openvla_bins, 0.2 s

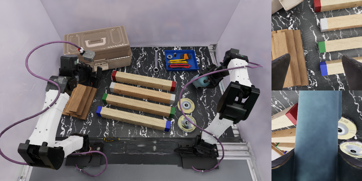R 369 -45 944, -32 24 92, 61 79 1, 54. L -218 -63 835, 28 -29 92, 93 30 -20, 91. Camera 947, -2 -51 -86

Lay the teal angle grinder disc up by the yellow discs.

127 135 129 135 130 121 41 128 128 128 128 128 128 254
